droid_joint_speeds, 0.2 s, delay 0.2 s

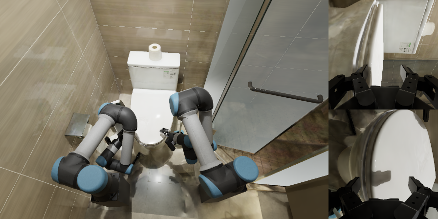R joints -162 -15 133 -252 -68 -111, 365 6 445, 50 55 -67, 45 49 74, 85. L joints -200 13 116 -306 -106 -89, 409 273 467, 81 -58 -5, 4 -3 100, 60. Camera -186 43 1641, 55 -4 -84, -6 -100 0

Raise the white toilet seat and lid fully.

[0.01, -0.01, -0.02, 0.04, -0.01, 0.01, 0.00, 0.00, 0.00, 0.00, 0.00, 0.00, 0.00, 0.29]
